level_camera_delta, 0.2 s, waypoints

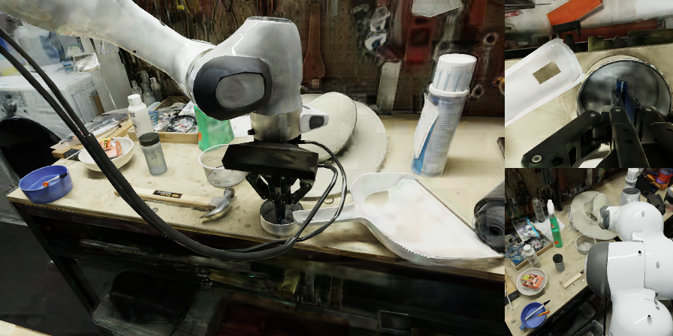R 26 410 448, 2 100 -8, -93 4 37, 10. Camera 441, -4 56 83, 100 8 0

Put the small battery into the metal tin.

R501511504504501501491
